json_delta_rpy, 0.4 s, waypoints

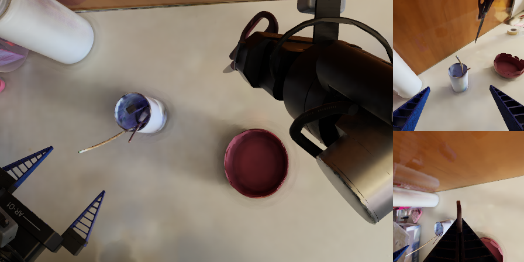R 460 -126 259, 53 48 -70, 1 -83 -56, 6. L 290 158 186, 76 -54 -36, -61 -78 -14, 103. Camera 303 -200 861, 7 24 -97, 2 -97 -24

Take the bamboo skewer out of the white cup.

{"right": {"position": {"x": 4.0, "y": -74.0, "z": -22.6}, "rotation": {"roll": 0.0, "pitch": -1.2, "yaw": -4.1}, "grip": 0.00}, "left": {"position": {"x": 0.2, "y": -0.1, "z": 0.1}}}
